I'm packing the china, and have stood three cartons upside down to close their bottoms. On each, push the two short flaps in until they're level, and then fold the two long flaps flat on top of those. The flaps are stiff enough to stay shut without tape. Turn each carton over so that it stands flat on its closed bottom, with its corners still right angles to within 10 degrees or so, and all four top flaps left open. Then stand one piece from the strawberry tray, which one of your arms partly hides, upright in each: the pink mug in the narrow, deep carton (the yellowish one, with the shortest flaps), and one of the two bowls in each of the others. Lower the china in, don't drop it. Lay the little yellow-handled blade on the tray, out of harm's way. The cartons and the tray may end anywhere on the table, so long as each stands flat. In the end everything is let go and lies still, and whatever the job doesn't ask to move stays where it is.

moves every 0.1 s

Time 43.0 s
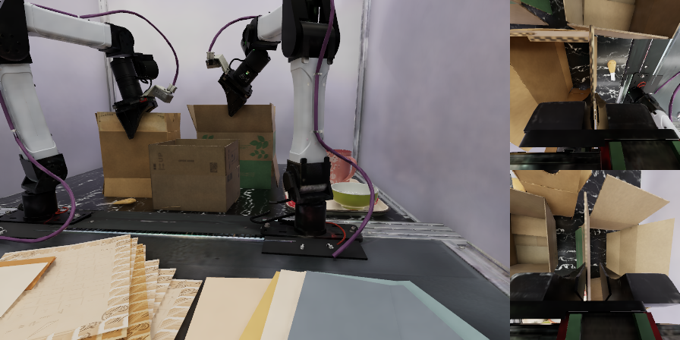C512 R481500478436569534509463593026 L415519453527596498492500400002

L493484498
L494483505500502502498
L498488512500503500498
L501493517500504499498
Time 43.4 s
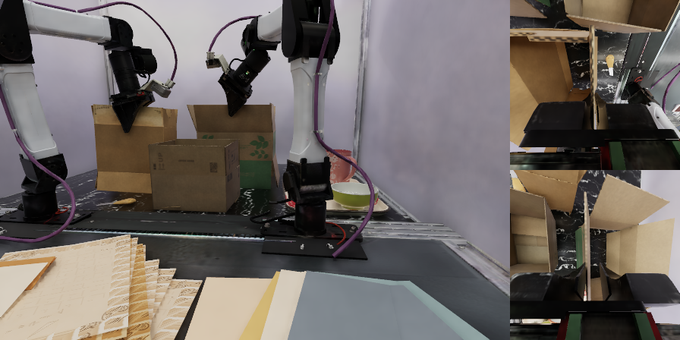C512 R481500478436569534509463593026 L412515453523597497494498400002

L501498515501505498498
L502497513502505497498
L503496513502504496498
L504495515502503496498
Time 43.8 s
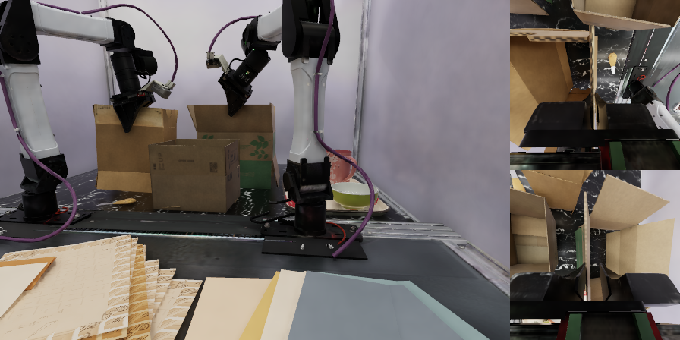C512 R481500478436569534509463593026 L411515456522597497493498400002

L504495516502503497498
L504496516502503497498
L505496513502503496498
L504497511502503496498
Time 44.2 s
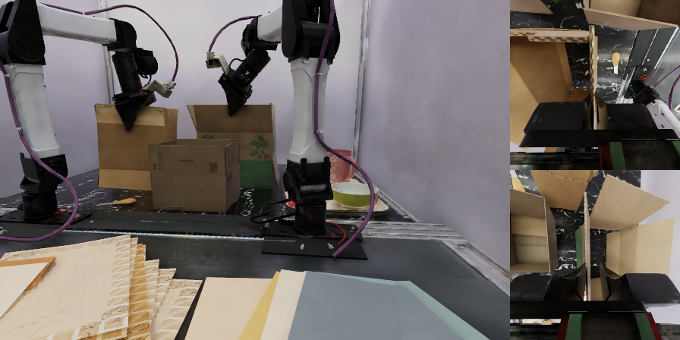C512 R481500478436569534509463593026 L411514459523597497494498400002

L505497509502504496498
L506497507502504496498
L506497507502504496498
L506498507502504496498
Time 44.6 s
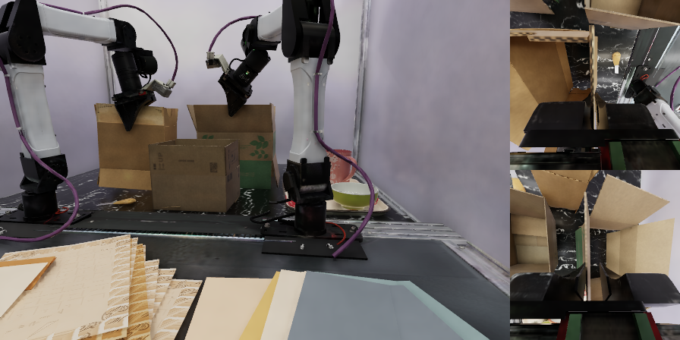C512 R481500478436569534509463593026 L411514459523597497493499400002

L505498506501503497498
L505499503500502497498
L505499502
L503500500
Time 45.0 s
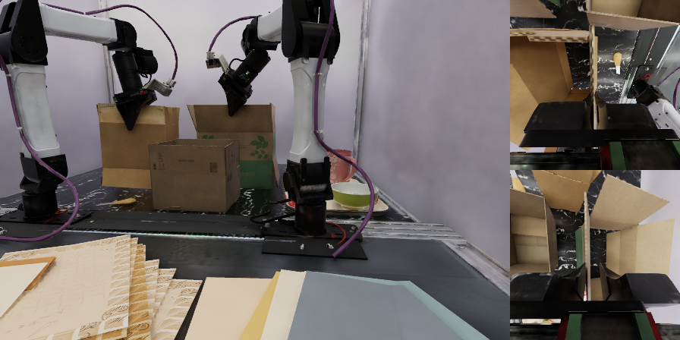C512 R481500478436569534509463593026 L412514460524597497491499400002

hold
hold
hold
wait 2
L501505503502500499498
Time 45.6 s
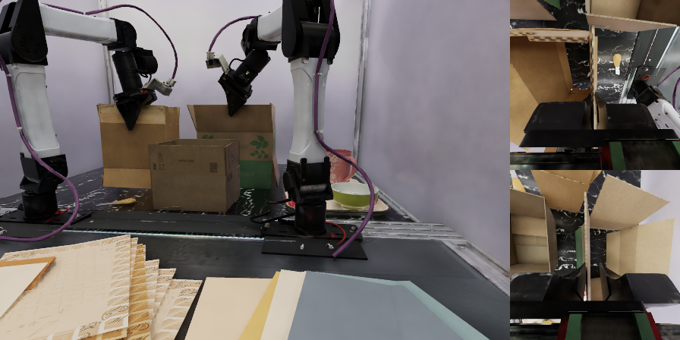C512 R481500478436569534509463593026 L412514460525597497491499400002

L502508504503500498498
L502511504503500498498
L499512500
L498509497
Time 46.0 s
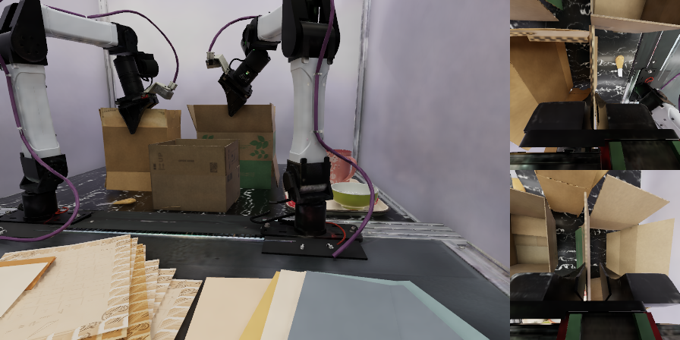C512 R481500478436569534509463593026 L413517461526596498491500400002

L497508496501500499498
L496508495
L496507495
L497505495
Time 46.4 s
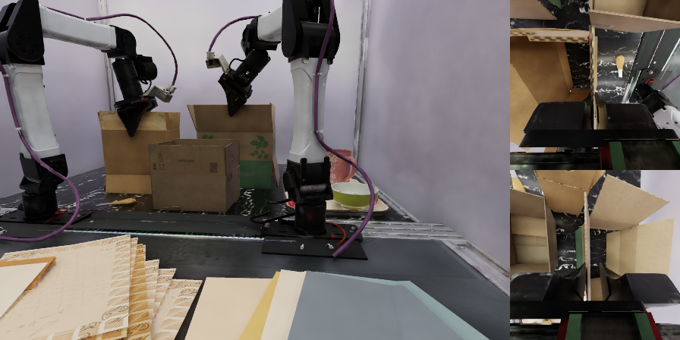C512 R480500478436569534509463593026 L412519461527596498491500400002

L498502496
L498501496500500499537
L498502496500500500537
L498502496500500500530
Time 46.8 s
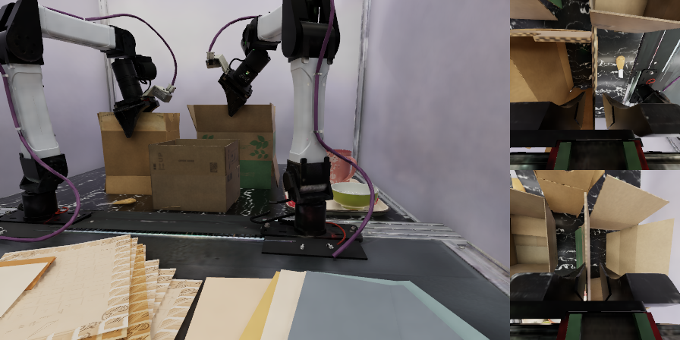C512 R480500478436569534510463592026 L412519461527596499492501400037

L498502496
L499502497
L499502498
hold
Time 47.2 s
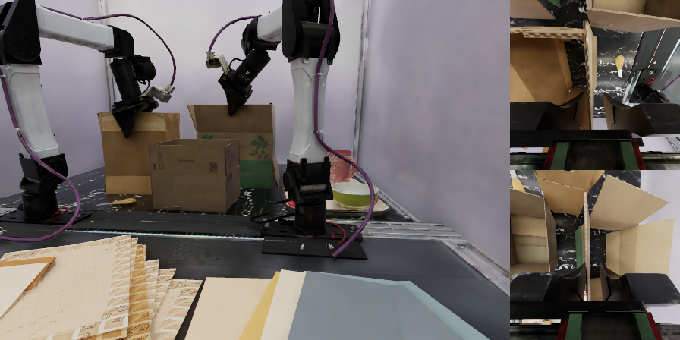C512 R480500478436569534510463592026 L411519460527596499492501400038

hold
hold
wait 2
R501494493498501500500 L498485501504500501500
R501488486497501499500 L496471502509500501500
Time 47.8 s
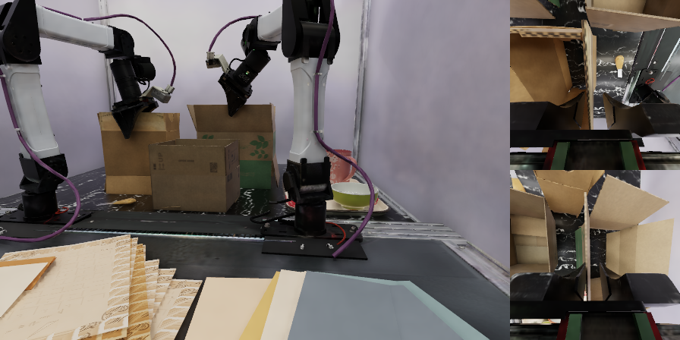C512 R480500478436568534510463592026 L411519460527596498492501400038

R501480482497501499500 L496457505514499501500
R501476477496501499500 L496447506518499500500
R500476474496501499500 L497445505518499500500
R500476473496501498500 L497449504516499500500
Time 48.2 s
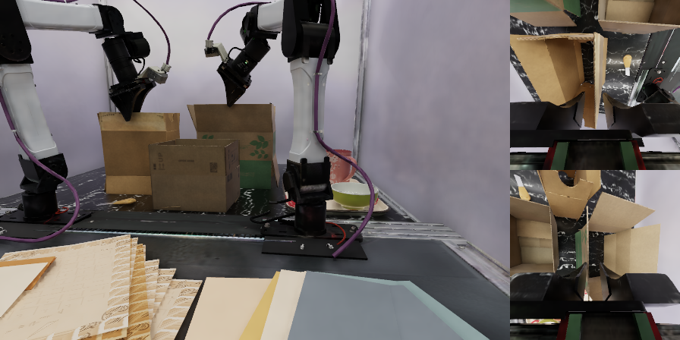C512 R479492476435567535509462592026 L412504463531594516490520402038

R504481478497501499500 L499462505510498500500
R508485482497501499500 L500475506504497500500
R512492486496501499500 L501484507501497500500
R514493488495501499500 L502489509499496500500
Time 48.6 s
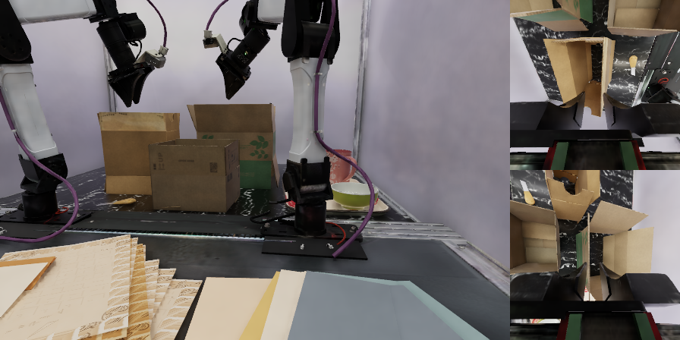C512 R480486474434567535510461591026 L413495464534591523490528404038

R516493489496500499500 L504490511498496498500
R516494488495499499500 L507489513498496496500
R524496492494498499495 L513486522497495492493
R531495496494497500495 L519484530497494489493
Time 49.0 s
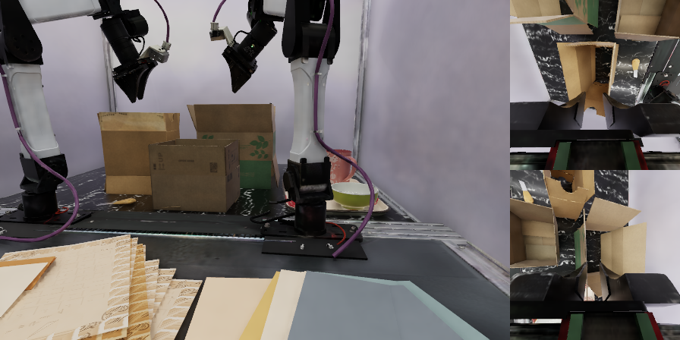C512 R485481475435566538512460591023 L416491469537590524493528404034

R529498497493497500500 L518487528496494489494
R531503499493497500491 L519491529496494488487
R531506498493497501492 L520492529496494487488
R535505502494498502494 L523490534497494485492
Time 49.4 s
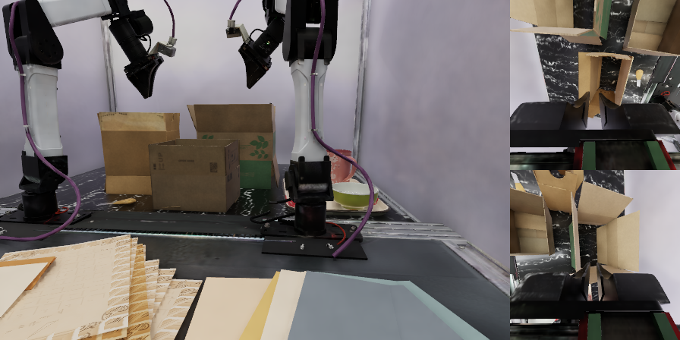C512 R497479480435565539514460591013 L421489478545586523500526404020

R526505498494498502500 L519493527497495489500
R524506499494498502494 L519496529498495489489
R524509500494497502494 L520496532498495488489
R531508505495498502500 L522494539499494486492
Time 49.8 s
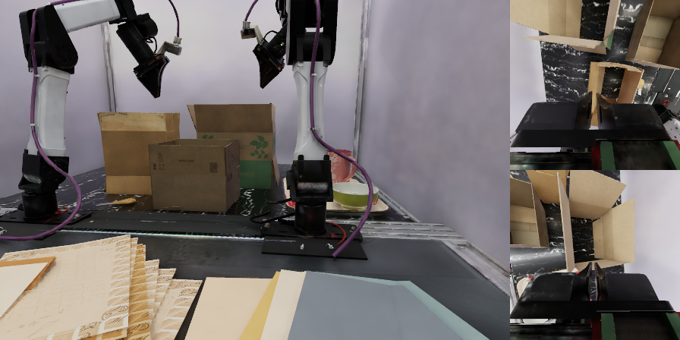C512 R505479483435565540515460590005 L425488484551583522504523403009

R528509503495499502500 L519495535500494488500
R524516503494499502495 L519500534499495488492
R520521502493498503495 L520503533499495488492
R524523507493499504500 L522503540499494486500
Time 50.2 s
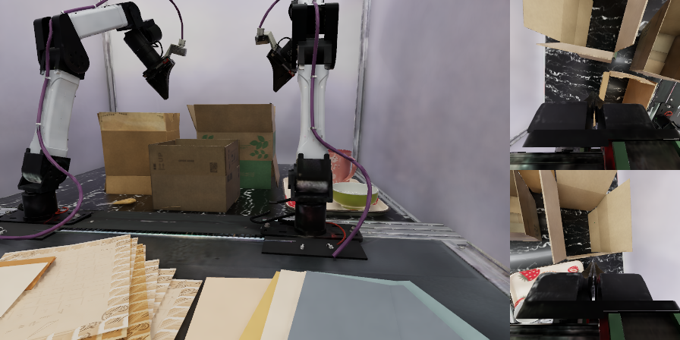C512 R516482489436565541518460590000 L429489493557579523510521403000

R521521506493499503500 L519504536499495488500
R514526507492499503500 L521507535499495489500
R504527505491497504500 L522508531499495489500
R499527505491497504500 L523507530499495489500
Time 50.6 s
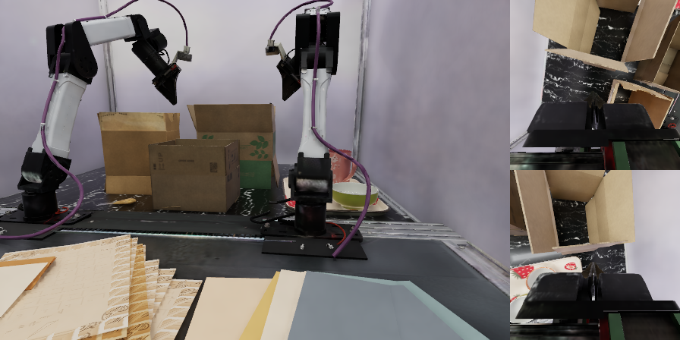C512 R524489495437566540520464591000 L434493502563574523516517403000

R500524505491498504500 L520508526498496490500
R495521503491497504500 L519511521497497493500
R491514501493497504500 L518511517497498495500
R489511498493497504500 L517509513498498496500
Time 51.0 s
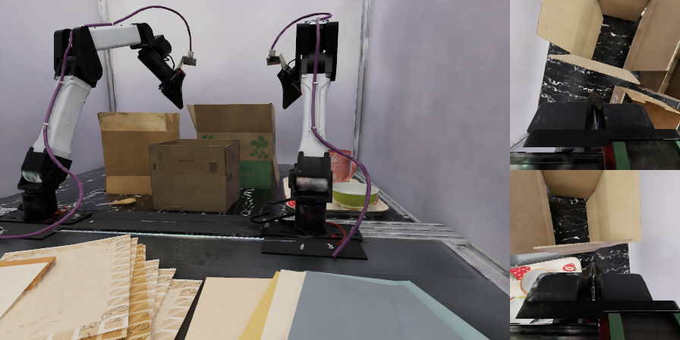C512 R525496500436567537520468593000 L438497506565572523519513403000

R488511495493497504500 L516506512499499496500
R486510495493497504500 L516503510500499496500
R485510494493497504500 L517504508499500496500
R485510495493497504500 L517506508499500497500
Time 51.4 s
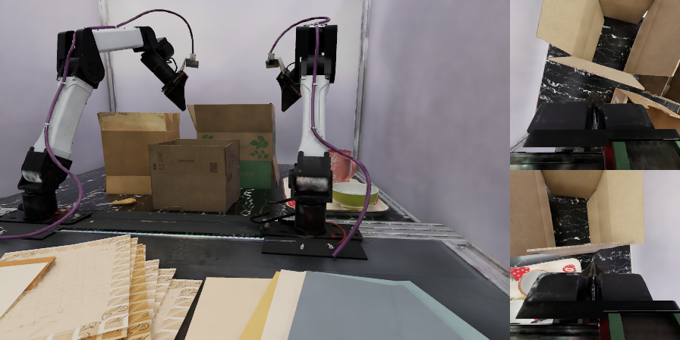C512 R524498501435568535519470593000 L440498508566572523520513403000

R486510496493497503500 L516507508499500497500
R488508495493498503500 L514505508499499497500
R489506493494498503500 L512502508500499497500
R490505490493498503500 L510502507
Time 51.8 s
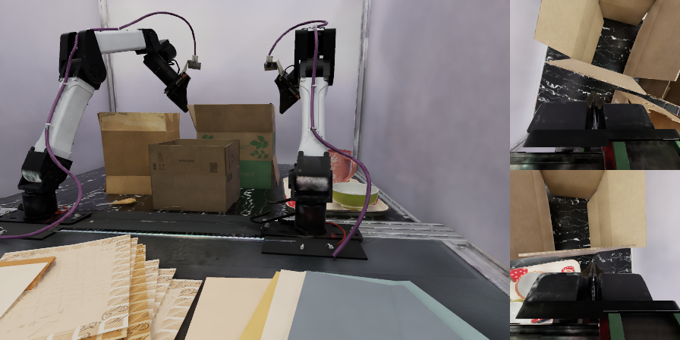C512 R522499502435568534518470594000 L442499508566572522519512403000

R491503489494499503500 L509502506
R491503489494499503500 L509502506
R491505488493499503500 L509503505
R492505488493499503500 L508502505
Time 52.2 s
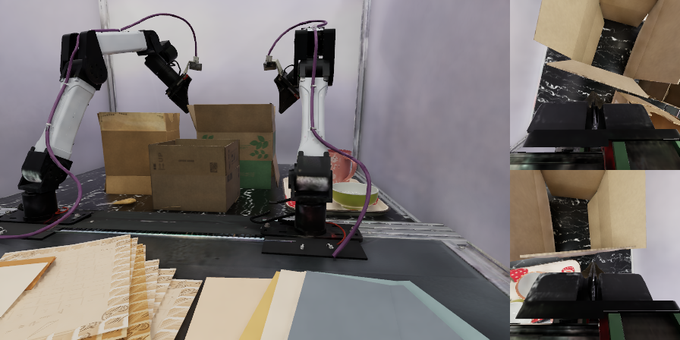C512 R522499502434568533517471594000 L443500509567571522520511403000

R494504490494499503500 L506499503
R496503493495500503500 L503496502
R498503496497500502500 L501494501
R500502499 L500495500
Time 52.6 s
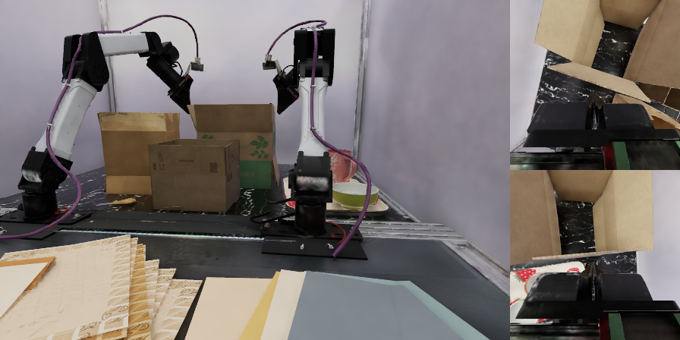C512 R520500500432567529517476595000 L444500510568570522520511403000

R501502501 L499497500
R501502501
R501502502
R501501502
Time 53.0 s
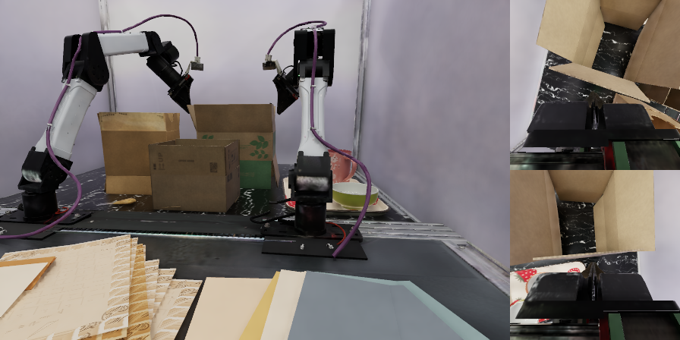C512 R520500499432567529517477596000 L444500510568570522520511403000

hold
hold
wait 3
R497500500 L512499499498496499500
R494500500501499500500 L525499499497492498500
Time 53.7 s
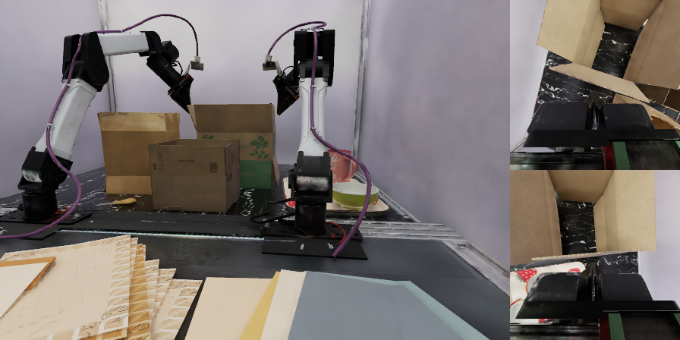C512 R520501500432567528517477596000 L445499510568570522521510403000

R490499502 L537500497496491497500
R487496503502498499500 L543503499497490498500
R478496507504498499500 L543508504497490498500
R472497511505499499500 L542511508498489498500
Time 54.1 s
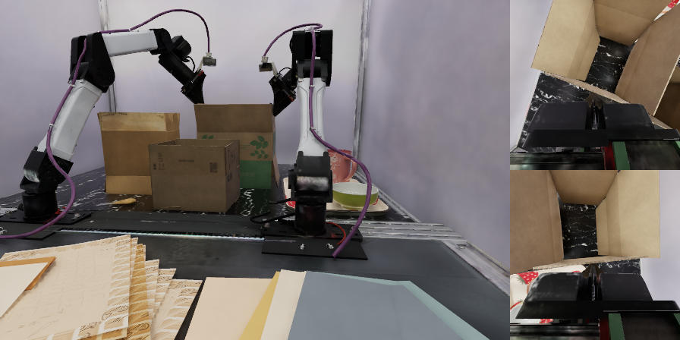C512 R515502500431567526516479596000 L458497506570567523525507404000

R467503513506499499500 L540518510498489497500
R465508511506498499500 L539522510499490497500
R471508508507499498500 L532527510500491497500
R478506506508499497500 L527534509499492498500
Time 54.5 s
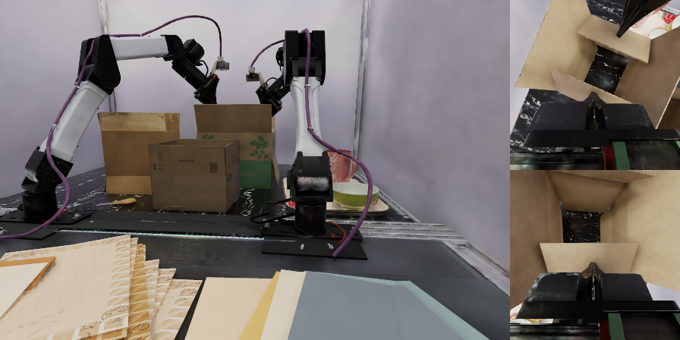C512 R505509502429567521512482598000 L469500506571565525530504405000

R486503504509500497500 L519535509499492500500
R490501504509499497500 L512528508500492500500
R494501502507500498500 L506523506501493500500
R496502500506500498500 L503524503500494501500
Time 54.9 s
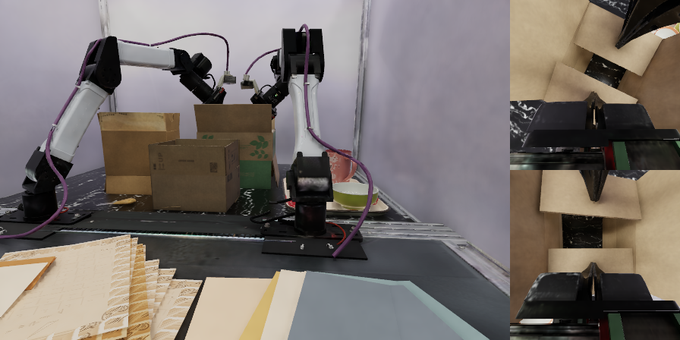C512 R500516501429567521511482598000 L474513506570567524533499406000

R498498499506500498500 L500514502501495501500
R499495500505500497500 L499501503503496500500
R499495500504500497500 L499493503504497499500
R499495500503500497500 L498494502503497500500
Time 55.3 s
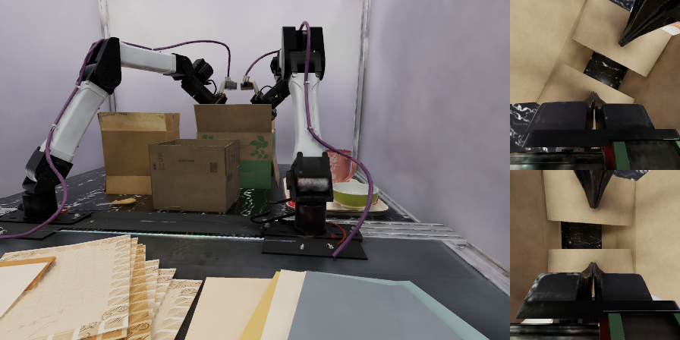C512 R500516501428566522511480597000 L474516506569568524534498406000

R499480498501501498500 L496482499501497501500
R499465496499502498500 L495469496499497502500
R502454509502509503500 L494454492500496497500
R508453521505516507500 L493452489501495494500
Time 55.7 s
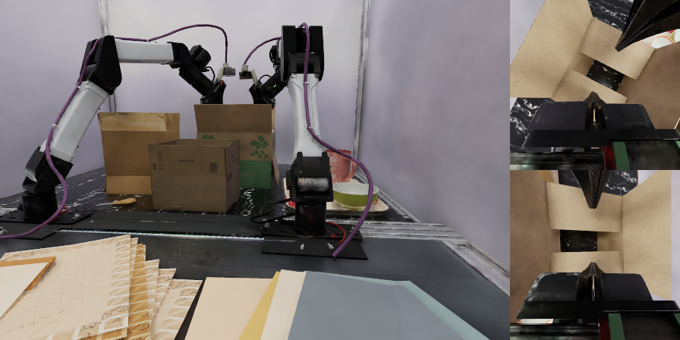C512 R499506503428565526514476596000 L474504506572564528536501407000

R513465528502522510500 L491471478497494496500
R514463536504525511500 L492471470497493497500
R516455543508527511500 L499467465499493497500
R516450547510529511500 L505465461501493497500
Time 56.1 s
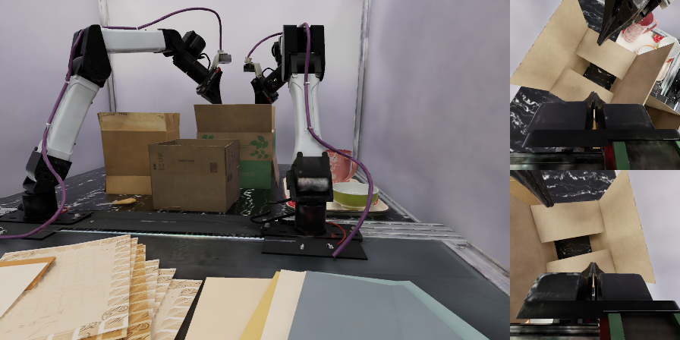C512 R501500510429558540536481591000 L474494498574560531539498408000

R516450548511529511500 L509469461501493498500
R516451549511530511500 L509474463501492499500
R517452549512530511500 L509481466501491500500
R517454550512530511500 L509484467501490500500
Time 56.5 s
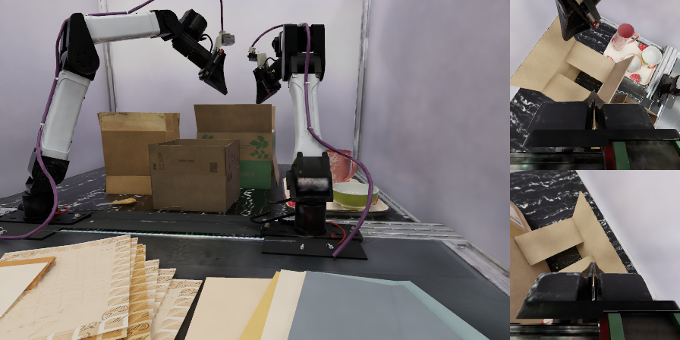C512 R503491519435550557556481581000 L479484486576556533541499409000

R516465541511523508500 L503490477501491500500
R516470543511523508500 L504495477501491500500
R515473545511524509500 L506498475502491499500
R512474539511520507500 L506499483502492499500
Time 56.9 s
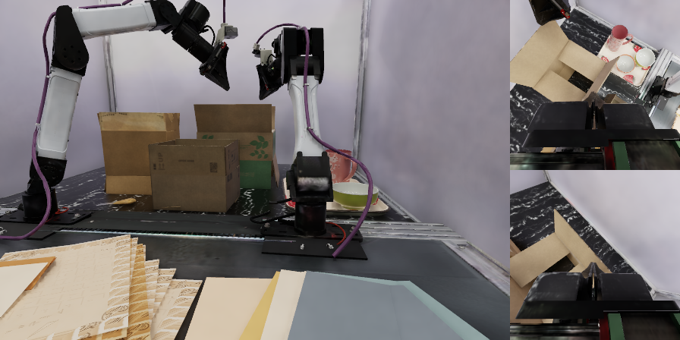C512 R507486530446542573575484565000 L482482474574557536544499410000

R511476542511522508500 L512501479503494498500
R512478544511524508500 L515503481504494496500
R512477537512520506500 L511505488504493497500
R512488538509520506500 L515512490504495497500
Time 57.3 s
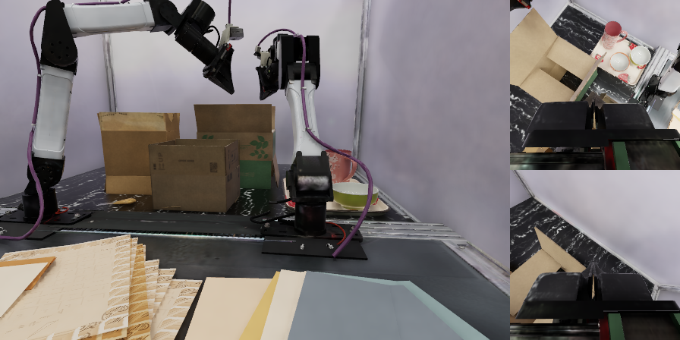C512 R507486539456537582585488551000 L487485465574557537545500411000

R512498537507521506500 L518515495504495496500
R510498534507519505500 L514516500504495497500
R507504530504515504500 L513515504503496497500
R506501524504512502500 L510510509504496497500
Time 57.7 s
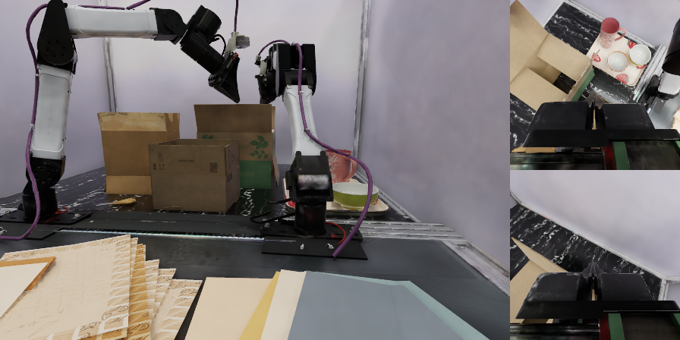C512 R508493546464539585591493541000 L490492462573557537545500411000

R506495521505510501500 L509510512503496497500
R506495516504509500500 L507512512503496499500
R505493513504507500500 L506511510502497499500
R504494511503506499500 L505512511502496500500
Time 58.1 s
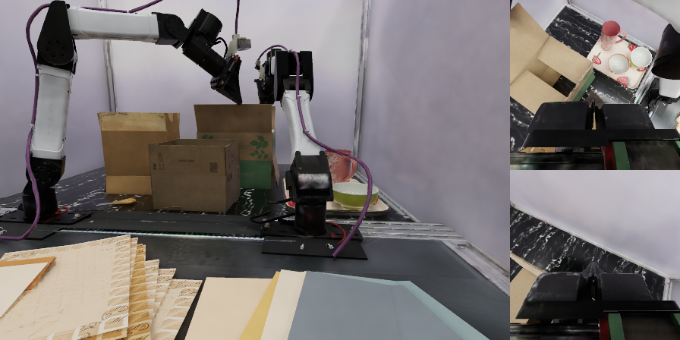C512 R508497550468539586593495536000 L492493464575555538545501411000

R504495509503505499500 L504515510501497501500
R504496509502505499500 L504516511501497502500
R504495507503504499500 L504516511501497502500
R503496508502504499500 L504518511501496502500
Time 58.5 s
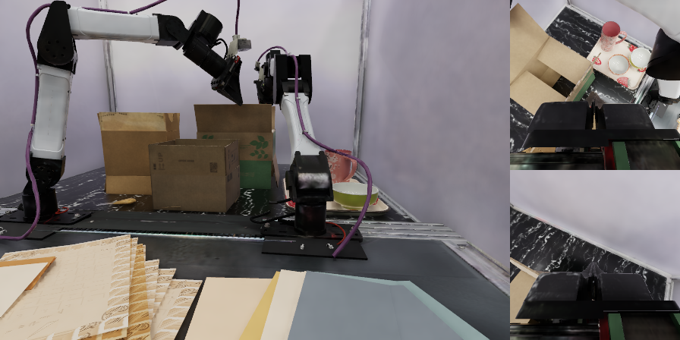C512 R507498551469540586593496535000 L492493464575554538545501411000

R503497509502504499500 L504520512501496503500
R503499510502504499500 L504522513500496503500
R503499508502504499500 L504520512500497503500
R504497505502504498500 L503518511500497502500
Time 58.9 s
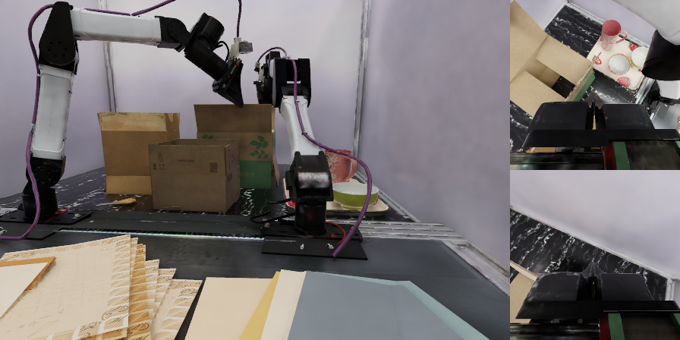C512 R507498553469539587594496535000 L493495464574555538545501411000

R503497504502504498500 L502515511501497502500
R503497504502504498500 L502514511501496502500
R503497504502503499500 L502513511501496502500
R503497504502503499500 L502513511501496502500
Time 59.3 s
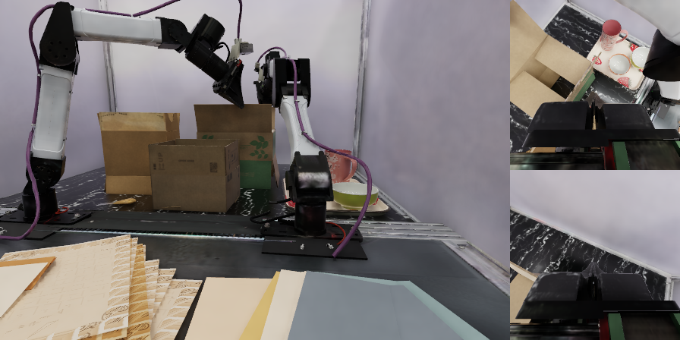C512 R507498553470540587594496534000 L493495464574555538546501411000

R502497504502502499500 L501513509501497502500
R502497504 L500510507
R502496503 L499505505
R501496502 L500499503
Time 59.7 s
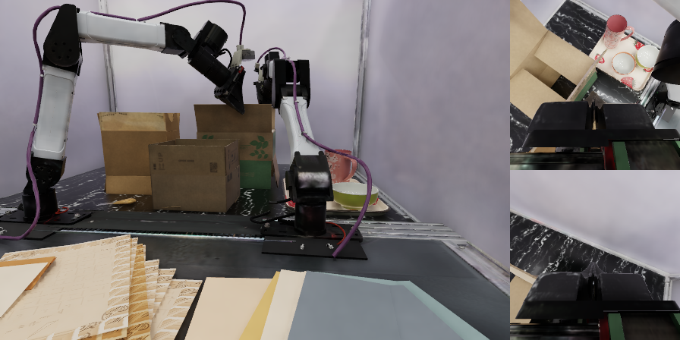C512 R508498553472539588595495532000 L494499467572556541548502412000

R501496501 L500497501
R501496501 L500498499
R501496500 L500498499
R501496500
R501496500
R501496500
R501496500
R501497500
R501497500
R501497500
R501497500
R501497500
R501497500
R501497500
R499494488500501502500 L502499507
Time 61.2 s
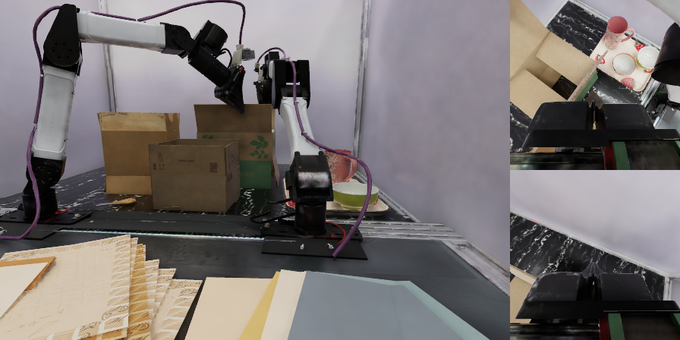C512 R508498554472539588595494532000 L494499467572556541548502412000

R496491476499501504500 L505500516499500501500
R494493461495501505500 L506500522
R493498450490499504500 L505503524498500502500
R493502463491499503500 L501507512497501503500
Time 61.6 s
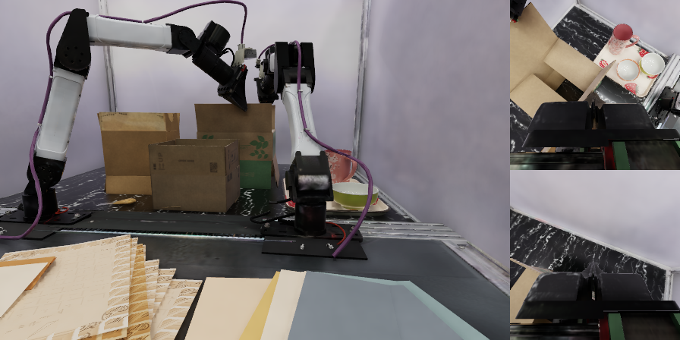C512 R508496545472540587595498531000 L496497474572555543551502414000

R492506463491498504500 L500507510497502503500
R490509459489498504500 L500507511498502503500
R489511449486498505500 L502506518498502502500
R489513444484497505500 L502507524
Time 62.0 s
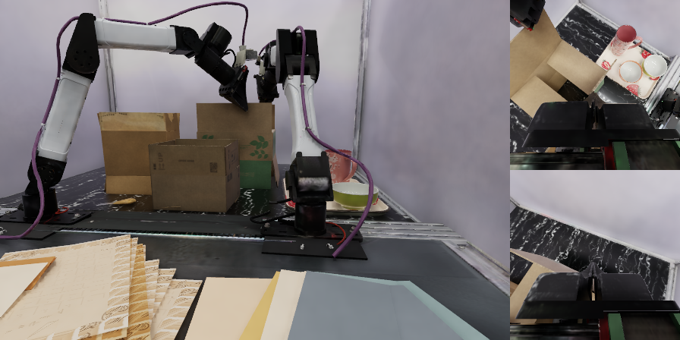C512 R507495535471544585595502532000 L496497479571556543551501414000

R490518445484497505500 L502510528498501502500
R491521446484497505500 L502512531498501501500
R492528451484497505500 L502518531499500501500
R493533456484497505500 L502523530
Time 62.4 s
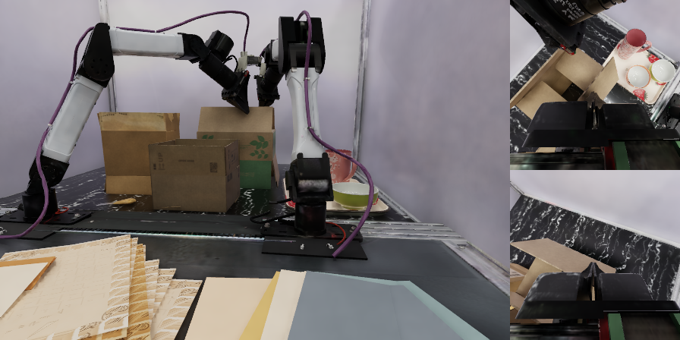C512 R506499523468552579594508533000 L496501489570556544553500415000

R494538463484498504500 L502526524499500501500
R495540469484498504500 L504525521
R496538475486499503500 L505523515
R497536478487499503500 L504523512500501499500
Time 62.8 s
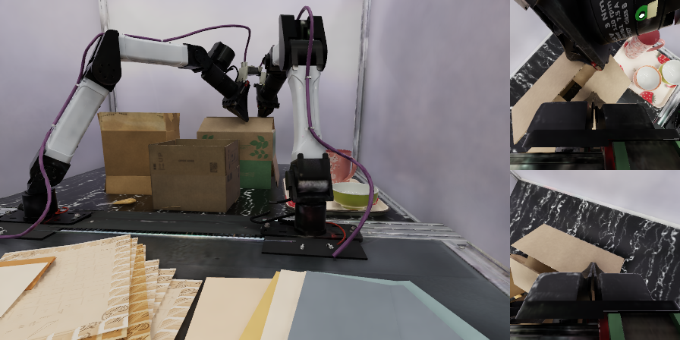C512 R505508517466559573594514533000 L496507495569558544555499416000

R498532482488500503500 L503526508
R499529485489500502500 L502530505499501501500
R499522487491500502500 L502525503
R498521487491499502500 L502517501
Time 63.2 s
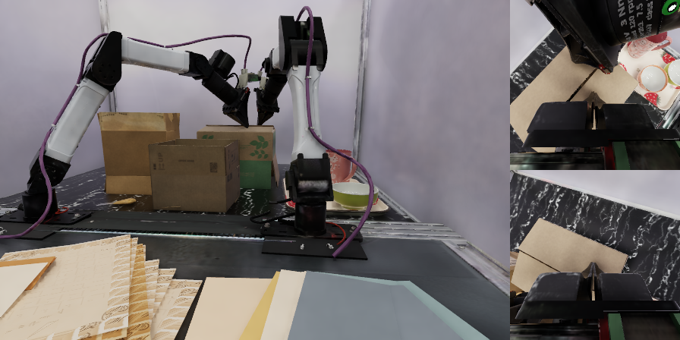C512 R505511516466561572593515532000 L496511497569558545555499417000

R498521487491499502500 L502513500
R498521487491499502500 L502512500
R497511484489499502500 L499503497496501502500
R496501480487498503500 L497494494494501503500
